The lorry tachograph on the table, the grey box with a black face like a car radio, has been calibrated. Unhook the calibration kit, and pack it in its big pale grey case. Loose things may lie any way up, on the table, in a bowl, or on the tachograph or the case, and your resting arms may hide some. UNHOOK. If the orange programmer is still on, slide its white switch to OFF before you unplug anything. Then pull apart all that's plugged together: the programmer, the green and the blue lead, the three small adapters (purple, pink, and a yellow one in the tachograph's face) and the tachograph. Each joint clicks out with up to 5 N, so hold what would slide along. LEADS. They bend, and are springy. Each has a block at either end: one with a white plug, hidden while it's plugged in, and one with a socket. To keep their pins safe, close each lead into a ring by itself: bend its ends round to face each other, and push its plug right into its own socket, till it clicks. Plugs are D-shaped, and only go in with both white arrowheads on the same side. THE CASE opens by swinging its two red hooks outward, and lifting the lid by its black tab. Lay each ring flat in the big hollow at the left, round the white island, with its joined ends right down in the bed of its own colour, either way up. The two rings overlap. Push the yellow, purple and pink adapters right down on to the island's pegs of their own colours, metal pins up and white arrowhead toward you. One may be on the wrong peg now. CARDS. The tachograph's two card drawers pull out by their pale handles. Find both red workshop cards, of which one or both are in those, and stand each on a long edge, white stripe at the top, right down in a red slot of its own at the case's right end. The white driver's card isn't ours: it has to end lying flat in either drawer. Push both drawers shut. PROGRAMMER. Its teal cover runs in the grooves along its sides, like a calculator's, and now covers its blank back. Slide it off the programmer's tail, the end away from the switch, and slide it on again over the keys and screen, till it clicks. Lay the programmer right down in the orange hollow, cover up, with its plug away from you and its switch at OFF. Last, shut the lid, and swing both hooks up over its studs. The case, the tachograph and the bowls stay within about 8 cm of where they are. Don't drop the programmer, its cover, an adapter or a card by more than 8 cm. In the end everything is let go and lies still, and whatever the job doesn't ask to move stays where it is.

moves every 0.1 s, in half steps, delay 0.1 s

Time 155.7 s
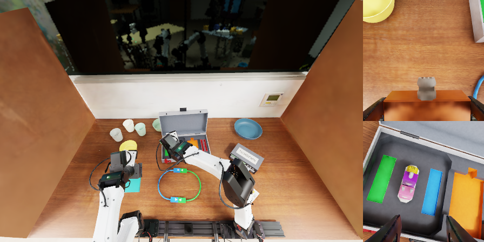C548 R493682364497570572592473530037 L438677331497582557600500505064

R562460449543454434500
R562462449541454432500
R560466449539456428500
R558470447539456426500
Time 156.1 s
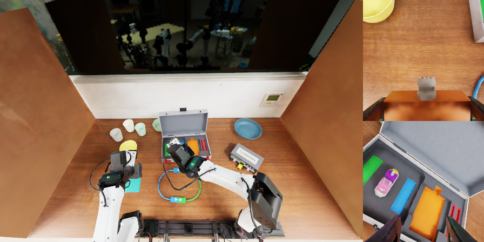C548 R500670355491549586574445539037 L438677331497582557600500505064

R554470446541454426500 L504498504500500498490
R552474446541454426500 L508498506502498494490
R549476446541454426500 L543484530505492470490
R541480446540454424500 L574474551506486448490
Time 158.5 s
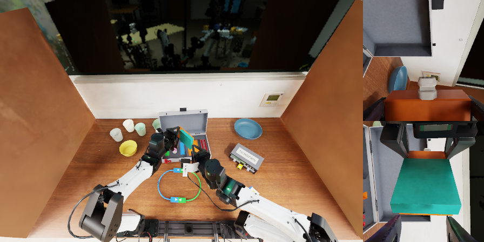C548 R514652342460516590503402519037 L494656372552521583505403522064

L502504500
hold
hold
hold
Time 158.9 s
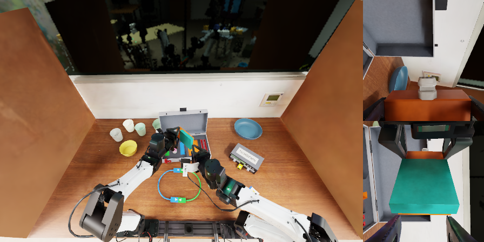C548 R514652342460516590503402519037 L494656372552522583504403523064

hold
hold
R496500510500500500540
R491502520500500500540
R485504527500500500536
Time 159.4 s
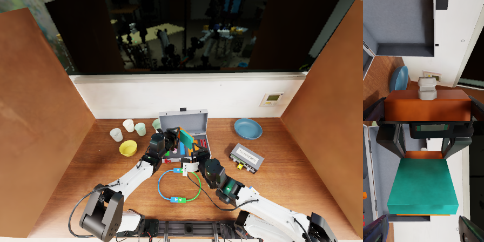C548 R514653343461516591503402519067 L494657372552522583504403524064

R481498527500498502519
R481490527502496502509
R479482529504496504500
R481474521504496504500 L502496500
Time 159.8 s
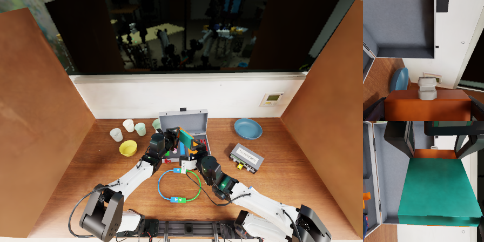C548 R512657347462518591502402520094 L493657372550523584504403524064

R481474521504496504500 L508496496502506498490
R481474521504496504500 L514494491502510498490
R481474523504496504500 L516494491502510498490
R485474519 L521492487502514498490
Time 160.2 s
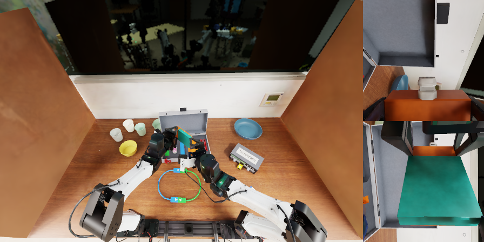C548 R511657350461518590502402520094 L490657374545523586503403524064

R485474519 L527492485502516498490
R485474521 L531492483504518498490
R485476525 L533492481504520498490
R485476525 L537492480504522498490
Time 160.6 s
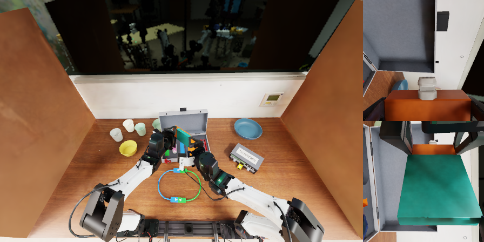C548 R510658351460518590502402521094 L489657375542523588502403525064

R487476521 L541492478502524498490
R491474518 L545490474504526498490
R491474514 L547488472504528498490
R491474514 L547488472504528498490
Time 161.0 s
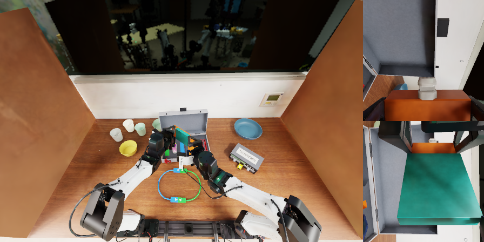C548 R509658353460518590502402521094 L487658375540523589502403525064

R493474514 L547488472504528498490
R493474514 L549488472504528498490
R491474514 L547488472504528498490
R491474514 L547488472504528498490
R498472504 L549490472504528498490
R502470494 L547488472504528498490
R505468488 L547488472504528498490
R505470488 L547488472504528498490
R503472486 L543488476504524498490
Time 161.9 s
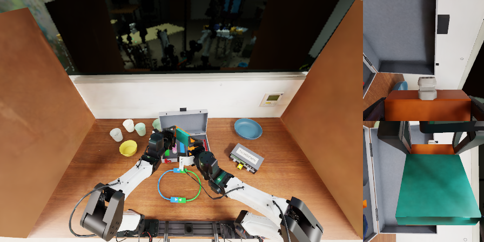C548 R509657352459518590502402521094 L489658374544523587502403525064

R503478484 L525488485504514500490
R507478480 L496490498
R509480478 L488490503504494500490
R509486476 L486492505504494500490
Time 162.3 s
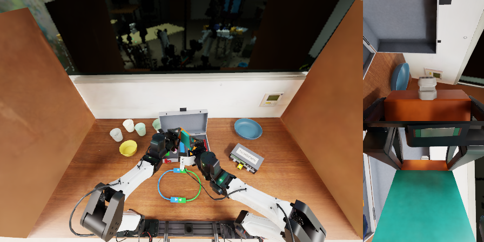C548 R511655351460516590503402519094 L496657372554523581504403524064

R505490480 L488492503502494500490
R503492486 L490498504
R498494490 L492500502
R498496490 L494504502
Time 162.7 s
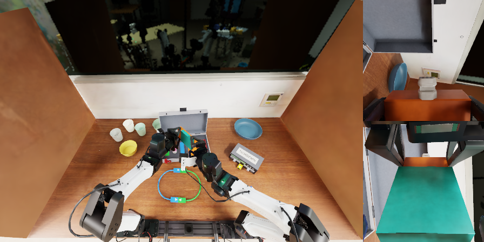C548 R512654350460516590504402519094 L495656371554521582504403522064

R498496490 L494504502
R500494492 L496504502
R500494496 L496504502
hold
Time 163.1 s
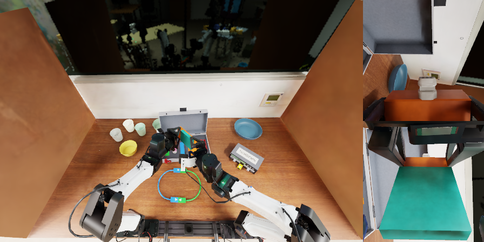C548 R511653348460516590503402519094 L495656372553521582504403523064

hold
hold
R496500508
R493502516500502500500
R489502520
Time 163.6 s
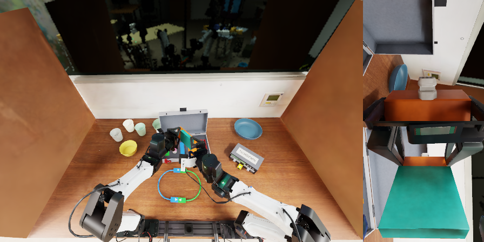C548 R511654348460516590503402519094 L495656372553522582504403523064

R489502526
R491492526
R489484526504500504500
R487482527504500504500
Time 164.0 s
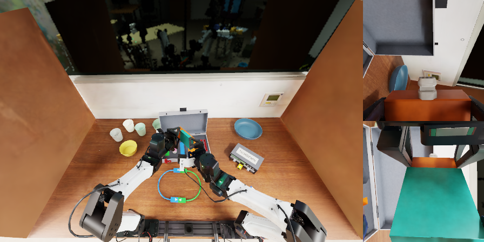C548 R510657350460518590502402520094 L494656372552522582504403523064

R489484528
R493482524
R495482520
R495480518
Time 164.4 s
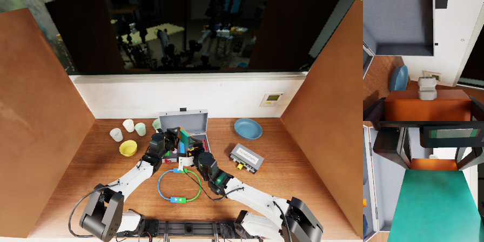C548 R509657351461518590502402520094 L494656372552522583504403523064

R495480518
R495480516
R495480516
R495484512
R496490506
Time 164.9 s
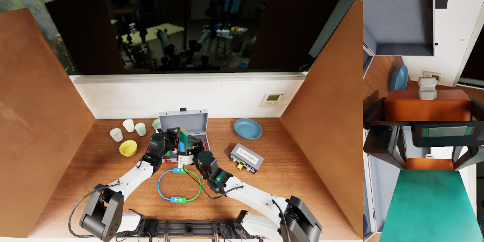C548 R509656353461517591503402519094 L494656372552522583504403523064

R498496502
hold
hold
hold
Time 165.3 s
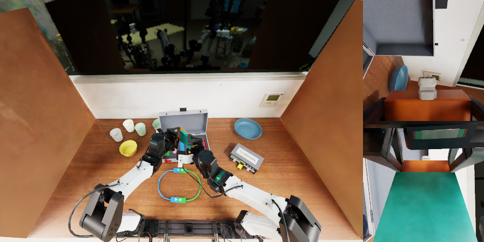C548 R508655353460516590504402519094 L494656372552522583504403523064

hold
hold
R500500500500500500460
R500500500500500500460
R500500500500500500460
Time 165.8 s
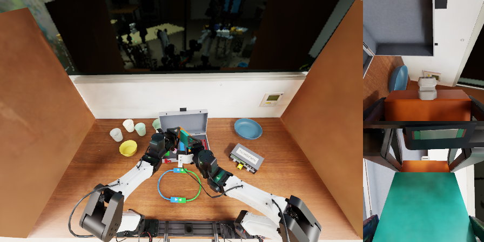C548 R508654353460516590504402519072 L494656372552522583504403523064

R500502500500500498460
R500502500500500500460
R500502500500500500460
hold
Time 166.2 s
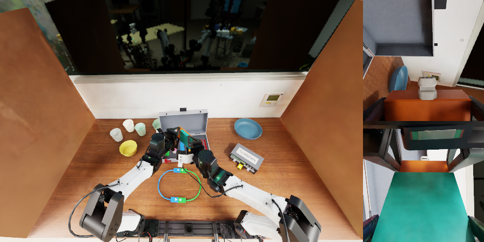C548 R508654353460516590504402519071 L494656372552522583504403523064

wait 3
R511500486 L494502510
R521498473 L485504521
R532496461 L477506531
R540496452 L470508541
R540494450 L451506554500490502490
R534494456 L460502548502492504490
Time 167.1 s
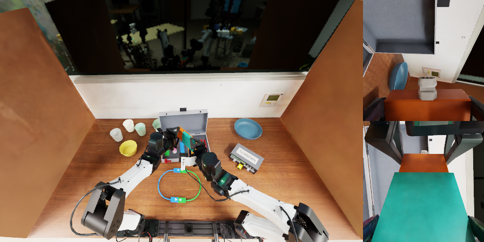C548 R512654349460517590503402519071 L493658374554522581503403524064

R530496465 L474498537
R523498475 L485498527
R519500479 L485498525
R519502479 L485498525504500504490
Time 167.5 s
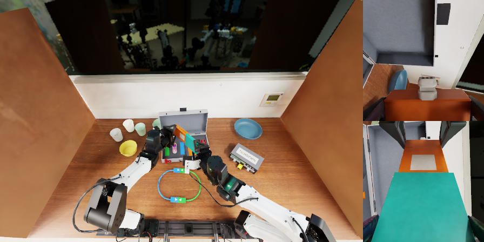C548 R516653345459516590503402519071 L489658378552522582502403525064

R519502477 L487500527
R519502475 L489498526504502504490
R517510475 L493492524506502504490
R515518477 L493484524508502502490
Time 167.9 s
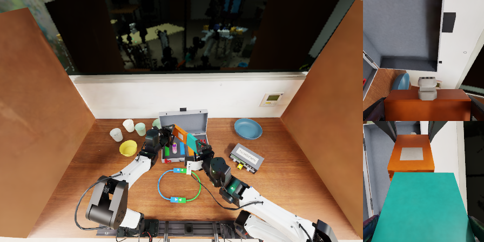C548 R518650343460514590505402517071 L487660380551524583503404526064

R511520482 L495482520508502502490
R507520486 L497484518506502502490
R505520488 L499484514506502502490
R505522488 L499484514506502504490
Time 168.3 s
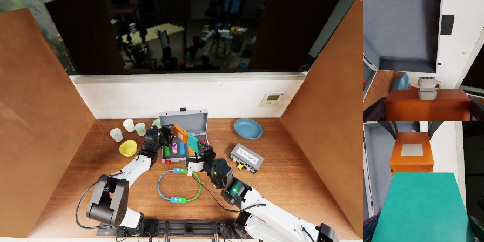C548 R519650342460513591505402517071 L486660381551523583502403525064

R505522488 L497486514506502504490
R505522488 L497486514506502502490
R504514492 L498492510
R504506496 L500498506
R502502498 L502498504
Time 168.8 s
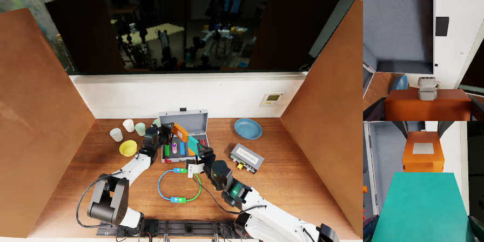C548 R519652341460515591504402518071 L486658382552522583503403524064

L500496502
L500496502
hold
hold
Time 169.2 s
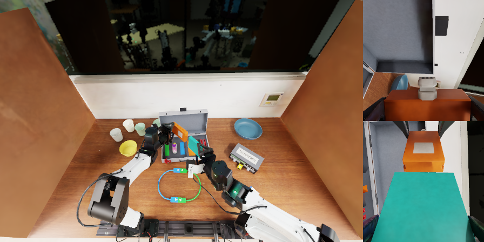C548 R519652341461515591504402518071 L486658383552522583504403523064

hold
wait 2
R502498502479502525490
R506498504460504550490
R504476508449506576490
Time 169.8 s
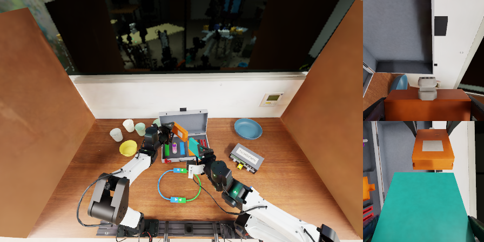C548 R520656340461522590506404526071 L486658383552521583504403523064

R499448514448508594490
R495446512443508600490
R492456510439506599490
R488462507437506599490
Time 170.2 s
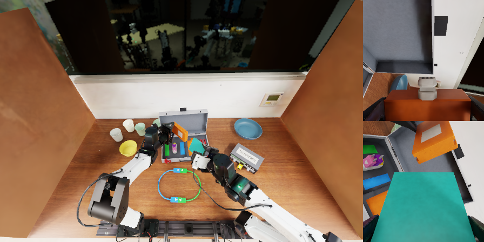C548 R523656341459533585543425550071 L486658383552521583504403523064

R486464505436506597490
R484468503434506595490
R484468503434506595490
R484470503434506595490
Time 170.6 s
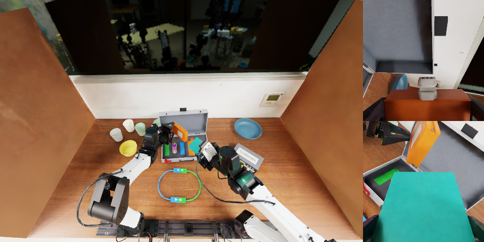C548 R523654342450539577573471562071 L486658383552521583504403523064

R486472503432506595490
R486474501432506593490
R486472501432506593490
R486472499432506593490
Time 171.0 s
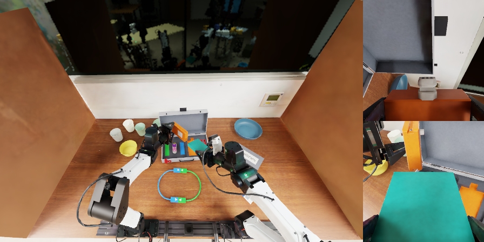C548 R523654343439539569579527555071 L486658383552521583504403523064

R490482498430504591490
R490496496426504589490
R492510494422502589490
R492514494420502588490
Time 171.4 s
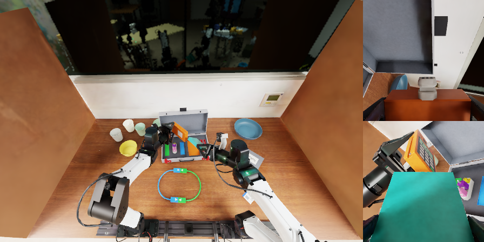C548 R523649344428527564558573535071 L486658383552521583504403523064

R496514494418504586490
R496516494416502586490
R500514496416504586490
R500516498435502561490
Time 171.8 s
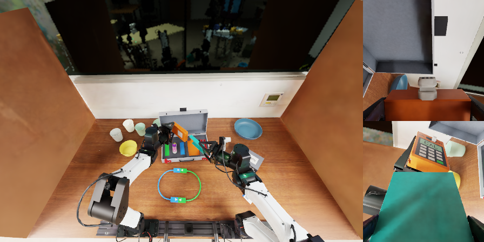C548 R523649344421513560519598504071 L486658383552521583504403523064

R502516500454500536490
R502506502477498517490
R504502504490498508490
R504502504
